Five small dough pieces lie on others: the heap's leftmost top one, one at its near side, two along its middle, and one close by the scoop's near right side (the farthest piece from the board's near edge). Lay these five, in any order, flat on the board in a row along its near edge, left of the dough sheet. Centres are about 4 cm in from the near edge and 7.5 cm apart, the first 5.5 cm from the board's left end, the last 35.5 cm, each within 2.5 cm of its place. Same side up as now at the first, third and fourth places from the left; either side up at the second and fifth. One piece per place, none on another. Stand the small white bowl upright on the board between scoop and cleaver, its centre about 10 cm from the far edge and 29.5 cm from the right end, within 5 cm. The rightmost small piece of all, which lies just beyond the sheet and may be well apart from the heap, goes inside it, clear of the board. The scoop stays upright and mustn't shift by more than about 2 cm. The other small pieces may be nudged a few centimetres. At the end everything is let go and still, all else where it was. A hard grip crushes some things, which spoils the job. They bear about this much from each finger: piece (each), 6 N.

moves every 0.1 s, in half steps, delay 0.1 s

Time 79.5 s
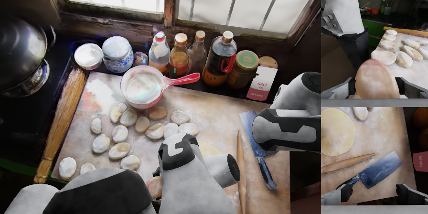C563 R588696327500600499537501593078e582562248 L496714285432573495484492598063e491575241

L502528508
L504526507
L505528509
L507528508
L507526508
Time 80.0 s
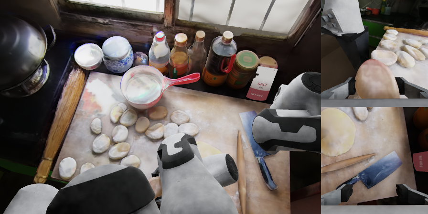C563 R588696327500600499537501593078e582562248 L495716285432573494484492598063e491575241

L510524508
L510522508
L510520508
L510520508498500501510
L510520508498500501510
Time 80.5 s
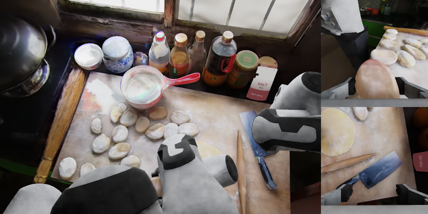C563 R588696327500600499537501593078e582562248 L495716286431572495484492598066e493576241

L509518507498500501506
L505516504
L503510501
L500504500
hold
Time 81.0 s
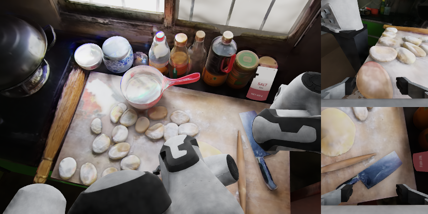C563 R588696327500600499537501593078e582562248 L496719287431572495484492598072e495579241

L501494497
L501494497
L501494497
L500494496
L500494496
L500494496
L500494496
L500494496
L498494497
L496496498
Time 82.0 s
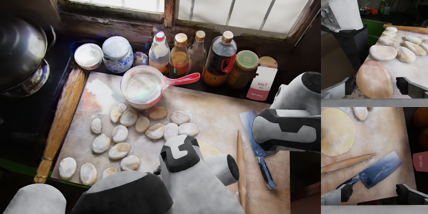C563 R588696327500600499537501593078e582562248 L497719287431572494484492598072e495579241

L495496499
L495498499
L495498499
hold
hold
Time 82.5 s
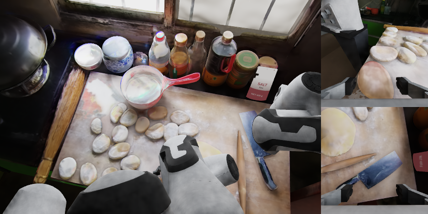C563 R588696327500600499537501593078e582562248 L496719286431572494484493598072e495579241

hold
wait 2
L512488500
L522476501
L529454510
L536434521
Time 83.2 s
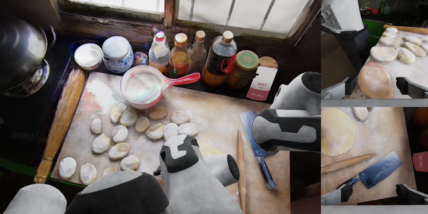C563 R588696327500600499537501593078e582562248 L497717286431573494484493598072e493577241

L492430554505506492460
L446434581509514483460
L395446598510518473474
L362460597507522465500
L349466586502522461511
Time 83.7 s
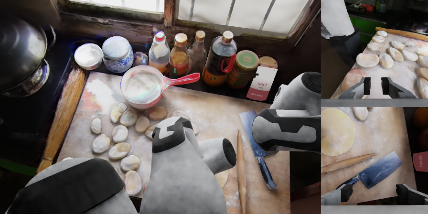C563 R588696327500600499537501593078e582562248 L489706302438578504491487599032e481568245

L351470578501524460500
L362472578499524459500
L373474581498524457500e332452578
R477502504500498500500 L381476593498522457500e360470570
R456506508500494500500 L385476608499522459500
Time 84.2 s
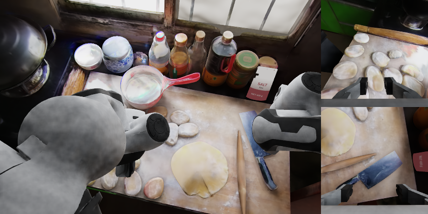C563 R588696327500600499536501593078e582562248 L460701318458590513502487599030e460558256

R413512518500488500500 L384476626500520461500
R376518523500482500500 L379474640504522465500
R348524531500478500500 L381476651505522469500
R334528534499476503500 L383478663506522471500e452522580
R333530540499476503500 L380480677506522471500e442528591
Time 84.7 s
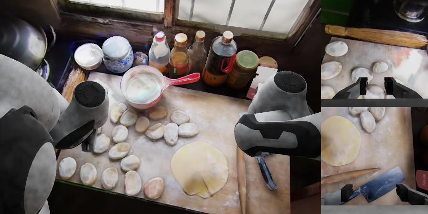C563 R567698329501600500525499597078e578563252 L441698337482597514509487599030e446558266

R336532545499476503500 L374482687506522471500e434534596
R388528539498486501500 L389488665505520474500e440532587
R393528539497486502500 L385492686503520475500e439544604
R391530540496484500500 L384502703501520474500e435558621
R388530539496484500500 L411514717498516478500e449572636
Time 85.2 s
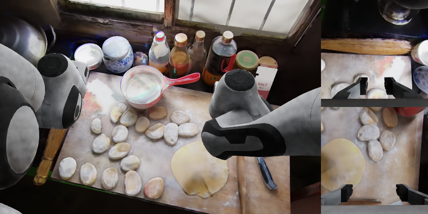C563 R542701334499600502511498599078e573567260 L427693357495598518516483597030e439561275

R384534537495484499500 L442526726498512480500e462586646
R417544529493490497500 L477540703497508488500
R453556523493494497500 L505552667496504493500
R484554519495500496500 L519558624495502496500
R501548518495502496500 L516552597495500496500
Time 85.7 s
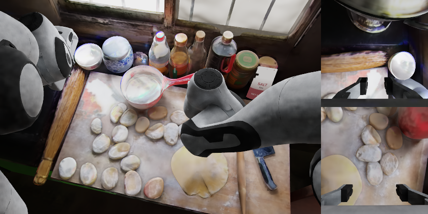C563 R527706337499600501503499600078e569572267 L419693388502598519520481596030e435569290

R503534517 L510544575
R500520516 L507538561
R495512515 L506530545
R494510513 L507526531498496497500
R496510512 L506524522497496495500
